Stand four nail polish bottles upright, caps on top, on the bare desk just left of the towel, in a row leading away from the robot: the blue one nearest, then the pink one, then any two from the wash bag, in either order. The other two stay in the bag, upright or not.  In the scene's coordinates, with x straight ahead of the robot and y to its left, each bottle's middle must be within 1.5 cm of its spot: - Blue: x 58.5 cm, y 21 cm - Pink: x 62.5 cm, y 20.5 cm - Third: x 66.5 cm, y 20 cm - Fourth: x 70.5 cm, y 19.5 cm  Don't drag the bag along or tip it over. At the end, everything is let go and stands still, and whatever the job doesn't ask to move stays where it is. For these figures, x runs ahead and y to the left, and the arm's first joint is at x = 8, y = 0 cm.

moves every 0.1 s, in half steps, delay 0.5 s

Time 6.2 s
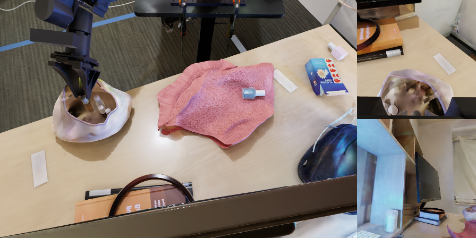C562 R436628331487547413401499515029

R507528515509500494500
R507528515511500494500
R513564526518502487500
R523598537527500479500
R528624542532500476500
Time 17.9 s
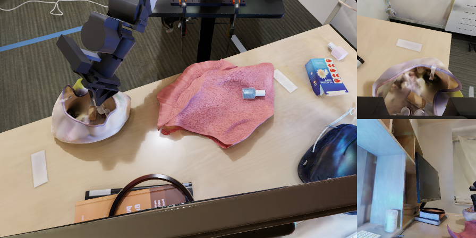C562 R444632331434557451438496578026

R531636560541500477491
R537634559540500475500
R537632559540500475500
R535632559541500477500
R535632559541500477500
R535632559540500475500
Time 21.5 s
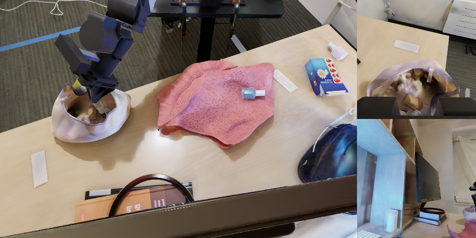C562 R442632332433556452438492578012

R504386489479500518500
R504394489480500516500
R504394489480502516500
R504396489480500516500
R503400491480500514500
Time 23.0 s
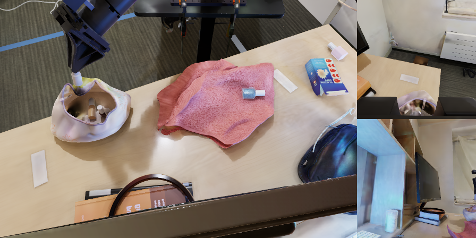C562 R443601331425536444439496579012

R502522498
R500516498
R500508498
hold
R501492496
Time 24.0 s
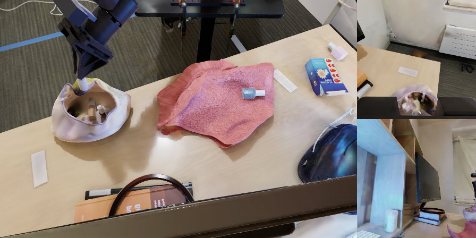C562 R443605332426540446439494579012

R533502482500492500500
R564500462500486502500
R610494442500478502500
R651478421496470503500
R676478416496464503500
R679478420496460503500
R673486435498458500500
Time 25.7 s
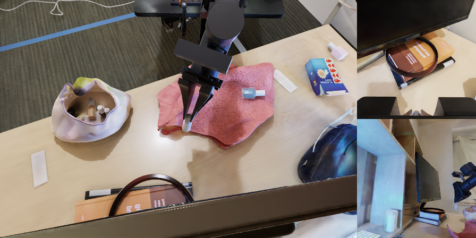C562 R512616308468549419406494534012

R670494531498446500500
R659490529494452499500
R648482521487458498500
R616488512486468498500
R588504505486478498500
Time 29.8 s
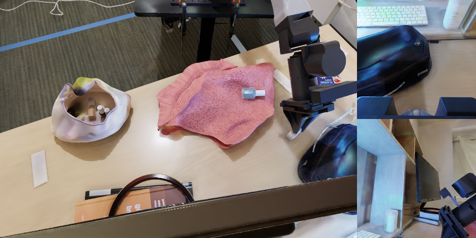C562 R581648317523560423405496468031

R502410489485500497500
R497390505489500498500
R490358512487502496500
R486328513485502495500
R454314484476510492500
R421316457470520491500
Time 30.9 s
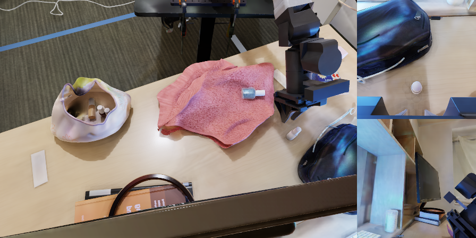C562 R575643325520568430405496469027

R334374458473540497500
R335386472475540498500
R330398481477540498500
R326408494480540500500
R323412500480540500500
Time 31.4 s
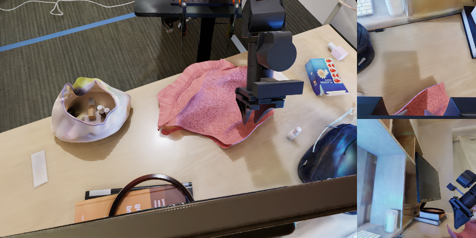C562 R540633317501566425400495494026

R325420508480536501500
R327426512480534501500
R333440519482530503500
R339450522484526503500
R350466526486520502500
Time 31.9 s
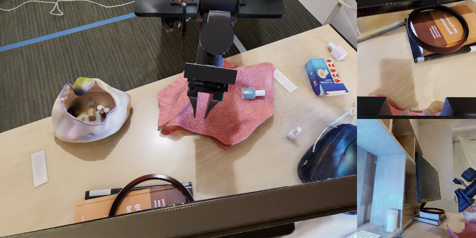C562 R506624317483563425402495519022

R359478527488516502500
R381480525488512502500
R396478520486508502500
R424466509485506505500
R441456500483504507500
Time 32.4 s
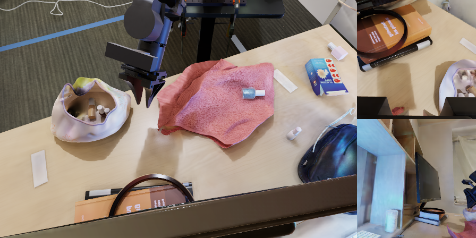C562 R471624325466563430408495540022

R460454491485502509500
R465454488485502509500
R467454487486502511500
R470456489485502509500
R472456489486504511500
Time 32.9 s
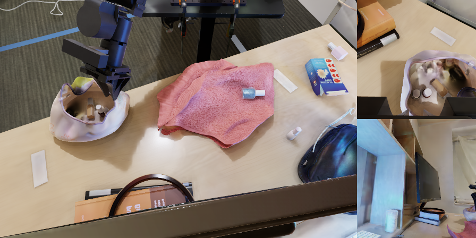C562 R454629333464566434412498547023

R472456491488504510500
R474456490488504510500
R476458490487504508500
R482462489489502508500
R494468487491500506500
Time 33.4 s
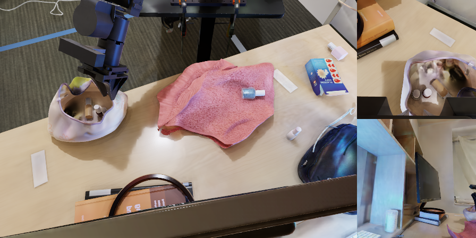C562 R453629333465566434411499546023

R506478487494498503500
R513492492
R513500496
R514504498
R512504498
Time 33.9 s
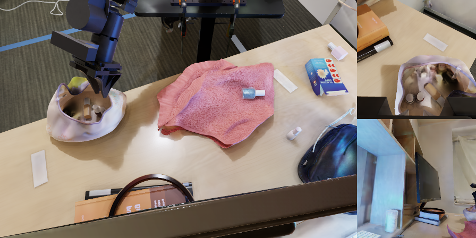C562 R447625333460562432413497549023

R510508500
R507510503
R503510506
R503510506
R501510504
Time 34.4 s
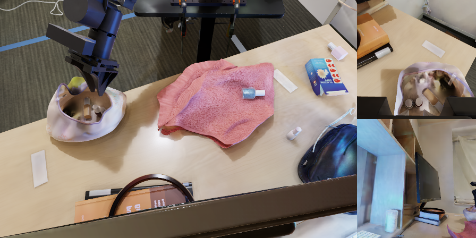C562 R448623331460559431412497548023

R501508504
R501508504
R500506502
R498504500
R498504500
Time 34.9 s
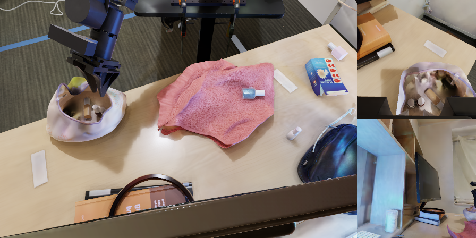C562 R448623331460560431412497548023

R486520492498498500500
R475534482494496503500
R468538477492496503500
R461532474491496506500
R466506480489498506500
R473486486491498506500
R484480491493498505500
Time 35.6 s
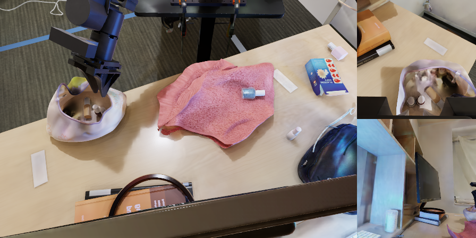C562 R448626331461562432412497548023

R488482492492498503500
R496490499
R496492501
R496486499
R496486501
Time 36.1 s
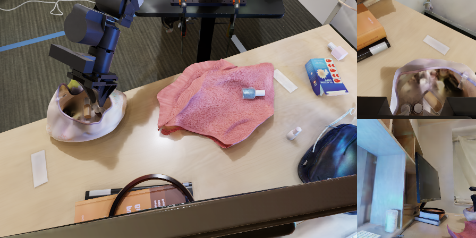C562 R444632328460559430412497547023

R499486504
R501486504
R500486502
R500486500
R500486498
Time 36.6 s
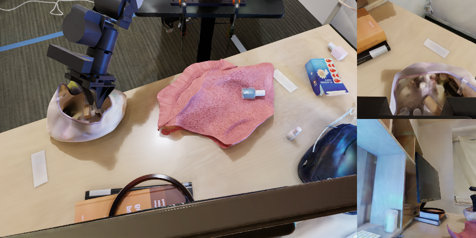C562 R443633328461558429411498546023

R500486498
R500486498
R500488498
R498490498
R498494498
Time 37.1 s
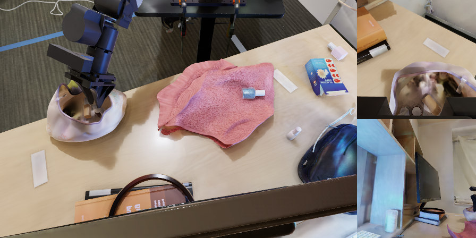C562 R444633328461559429411498546023

R498494498
R498494498
R500494498
R498494498
R500496498
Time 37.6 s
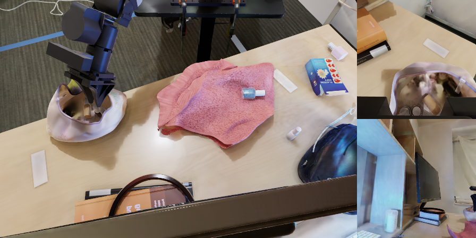C562 R444632329461559429411498546023

R500496498
R500496498
R500496498
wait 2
R500504500
R500504500
R500506502
R496504501
R494506501
R494504501
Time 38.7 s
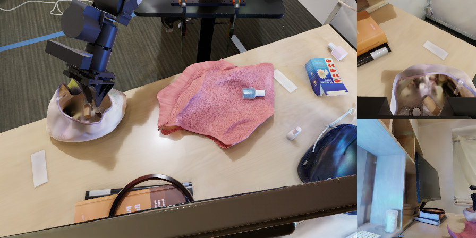C562 R443631328461558428411498546023

R494516503
R497532507508500497500
R497536507508500497500
R499542506510500496500
R499552508511500494500
R501552508511500494500
R501536508509500494500
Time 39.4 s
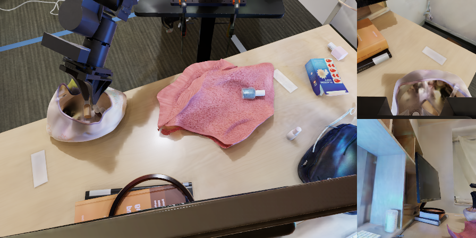C562 R443626327460554426412497546023

R503510504
R500484498
R497474494494500503500
R497480494494500503500
R499492496
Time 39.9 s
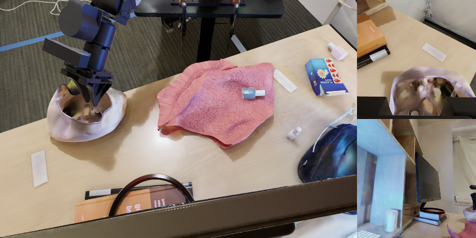C562 R443633329461559429411497546023

R499494496
R499496496
R500496498
R500494498
R500496498
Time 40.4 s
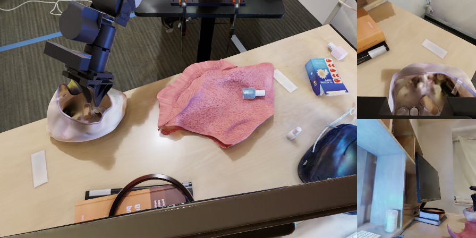C562 R443631329461559429411497546023

R500496498
R500496498
hold
R502492500
R500478500
R500478498
R502484500
R500488500
R500492500
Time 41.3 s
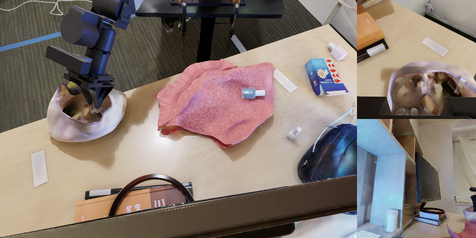C562 R442634329461559430411497546023

R500496500
hold
R500504500
R502504500
hold
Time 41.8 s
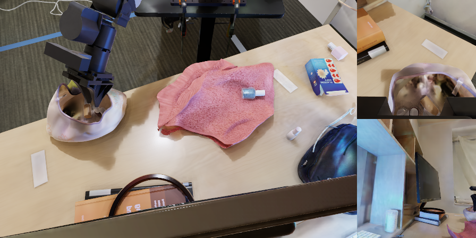C562 R442631329461558429411497546023

hold
R497504494498500502500
R494502491494500503500
R494512491
R497524494498500500500
R499524496500500500500
R502520498502500500500
R505536505508500497500
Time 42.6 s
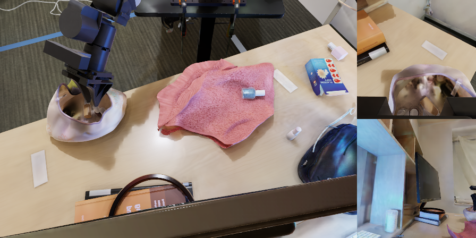C562 R442631328460557428411497546023

R508548509509500494500
R508548509509500494500
R508548509509500494500
R506546511509500494500
R506544511509500494500
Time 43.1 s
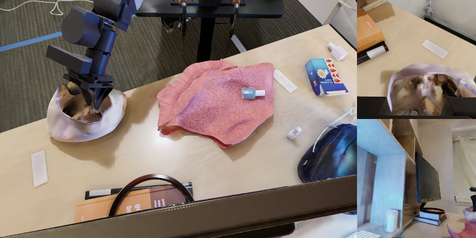C562 R442634328460557428411497546023

R506542511511500494500
R506542511511500494500
R506540511511500494500
R506540511509500494500
R506538509509500494500
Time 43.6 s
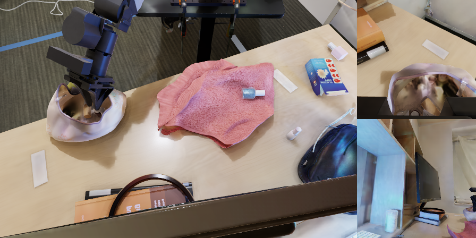C562 R442634327460557428411497546023

R506538509509500494500
R506538509509500494500
R506538509509500494500
R506538509507500495500
R506536509507500495500
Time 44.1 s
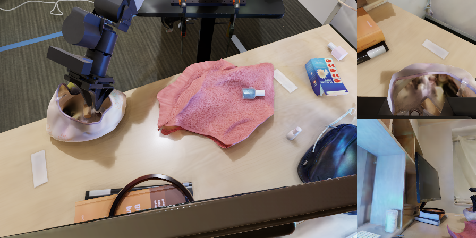C562 R442634328461557428411497546023

R511560518515500491500
R515578526520500488500
R518596531524502486500
R520612535527502483500
R520612535527502483500
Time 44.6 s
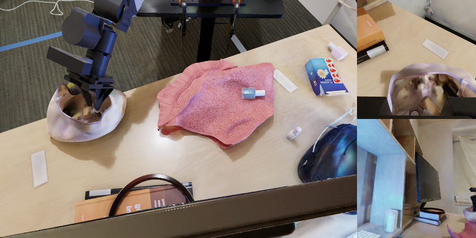C562 R442635328461557428411497546023

R522608535526502483500
R522606535526502483500
R522606535526502483500
R520604535525502481486
R520604535525502481486
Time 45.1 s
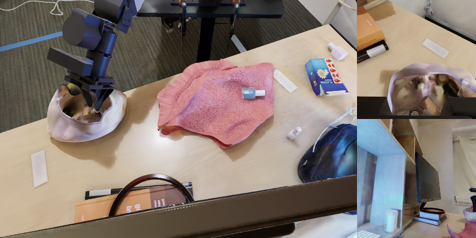C562 R442635328461558428411497546023

R524604534525502481493
R526604534525502479500
R526604534525502479500
R526604534525502479500
R526604534525502479505
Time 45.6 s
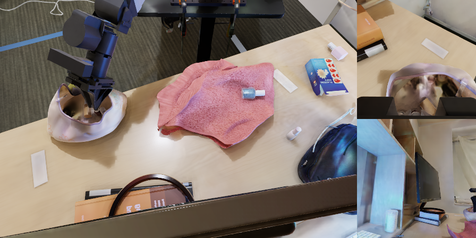C562 R441635328460557428411495546012

R526604534525502479500
R526604534525502479500
R526604534525502479500
R526604534525502479500
R526604534525502479500
R526604534525502479500
R526604534525502479500
R513540516510500490500
R500474498496500501500
R499456496492500503500
R497440494489500506500
R497448496491500506500
R497450496491500506500
R497448496491500506500
R497446494491500506500
R497448496491500506500
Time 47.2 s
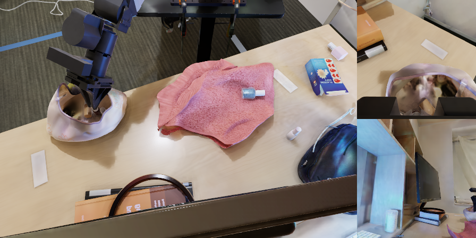C562 R441635328460557428411495546012

R497446494491500506500
R497444492489500506500
R494440491489500506500
R494418489483500509500
R493394485478500512500
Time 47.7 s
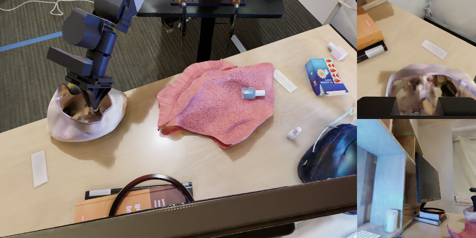C562 R441635328460557428411495546012

R493366485472500515500
R494336489468500516500
R494306491465500518500
R495286493461500521500
R495316493465500518500
R497354492470500515500
R495398493476500512500
R494426491481500509500
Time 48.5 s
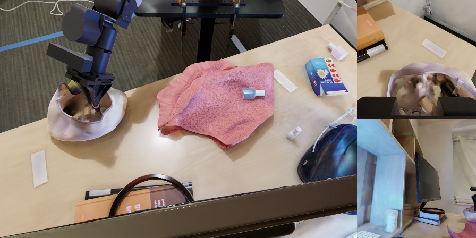C562 R442629329460556428411495546012

R494432489481500509500
R492420487479500510500
R491420485479500510500
R492426489481500509500
R494432491483500509500
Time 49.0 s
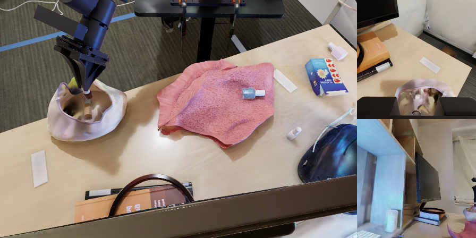C562 R443616330458550424411495546012

R497450494487500506500
R497476496494500503500
R500508498
R500534500507500495500
R500548502511500494500
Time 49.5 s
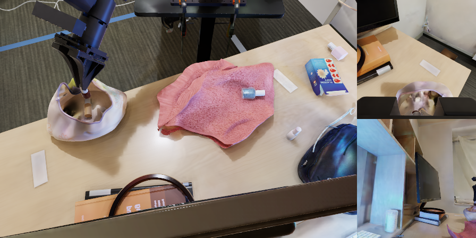C562 R442610328456544421412495547012

R503552504511500494500
R500550502511500494500
R500546502509500494500
R500540502507500495500
R500522502
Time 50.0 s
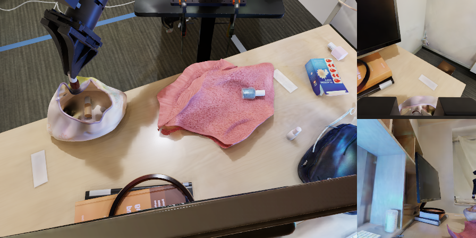C562 R441600327455536418412495547012

R500506502
hold
hold
R500492498
R500486498
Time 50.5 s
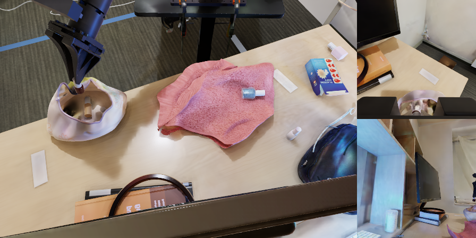C562 R441606328456541420412495547012

R499484496
R499484496
R533484478496494503500
R566484460496488503500
R613484438496480503500
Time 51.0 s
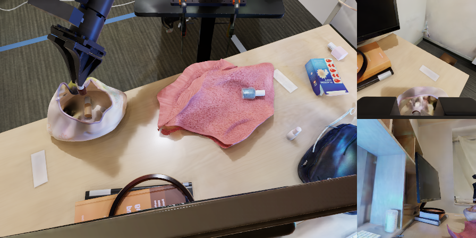C562 R442608328456542421412496547012

R656486418496472503500
R684486413496466503500
R689486420496466503500
R680492440498470502500
R671494454500472502500
R670500472502474502500
R670494483502474502500
R670498499504474501500
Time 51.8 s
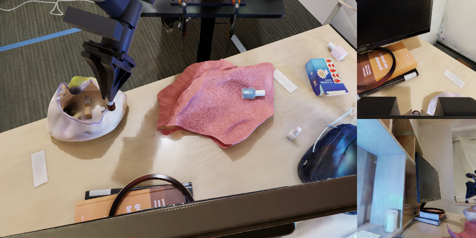C562 R469608314471541414405496530012

R679492501502472502500
R681488513500472502500
R678482520498472502500
R674484532498474502500
R669484537498474502500
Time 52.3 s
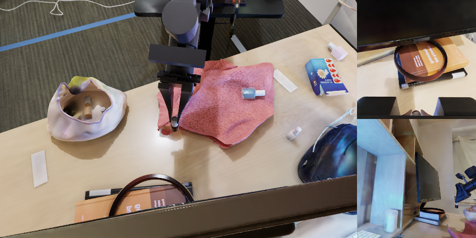C562 R504616307490547412400496509012

R664486546496474503500
R661486551496474503500
R651494553494478503500
R643498550492480501500
R612514539492486501500
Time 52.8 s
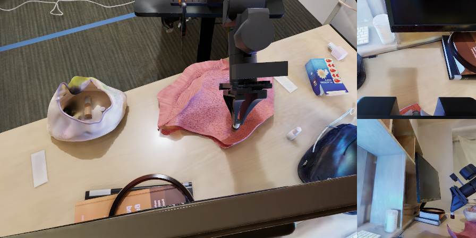C562 R542624312510554417401497486012

R586526528492492501500
R557542510492498501500
R535556500494502501500
R515556493494504503500
R509564492
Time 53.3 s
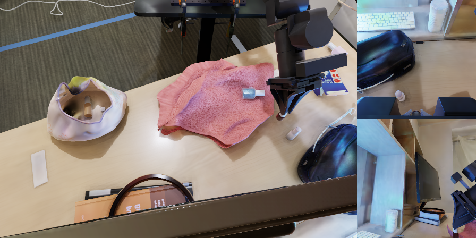C562 R574632325526558423406497467012

R500566498503504506500
R494560501505504505500
R494542503505502505500
R496528501
R500520500
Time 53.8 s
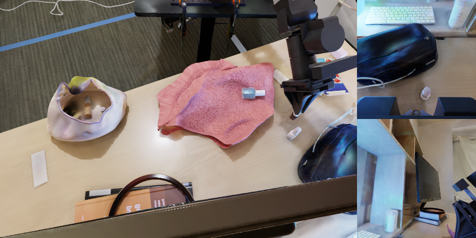C562 R582640327528556422407497464012

R500520502
R500520502
R500520502
R498520502
R496516501
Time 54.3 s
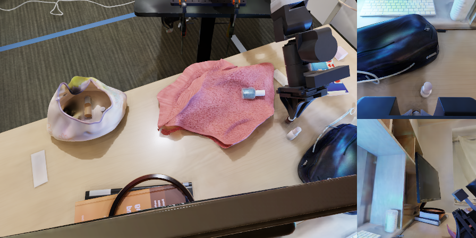C562 R582645327528557423407497464012

R496510501
R498510502
R499510504
R499508504
R499508506
R499508504
R499508506
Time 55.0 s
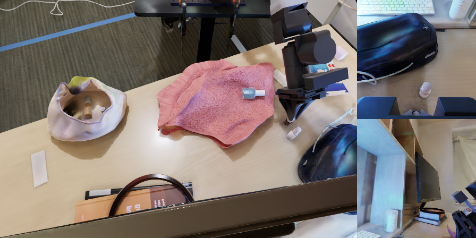C562 R582646326526557422406496465012

R499508504
R499508504
R499508504
R499508504
R499508504
R499508504
R499506504
R499508504
R499508504
R499506504
R499506504502500500516
R499506504502500500516
R501506504502500500513
R503484495
R506462487487500496500
R507456483487500494500
R507458483487500494500
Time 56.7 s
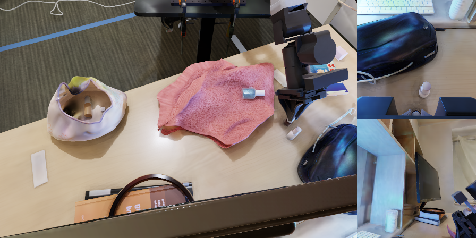C562 R581649328525560424406496465031

R502434498491500495500
R497414517495500497500
R499378516489500494500
R504354511480498491500
R517368538478492490500
